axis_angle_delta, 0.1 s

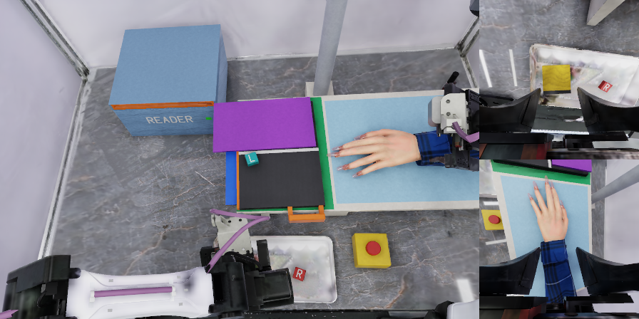R 343 -289 223, 26 66 -71, 95 -3 32, 80. L 102 83 55, 51 8 -86, 16 -99 0, 80. Camera -4 4 835, 43 11 -89, 6 -99 -10

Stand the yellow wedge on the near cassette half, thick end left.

right position: 0.0 0.0 0.0; gripper: 8.1
left position: -0.2 0.2 -0.7; rotation: 0.04 0.84 0.55 0.9; gripper: 8.1
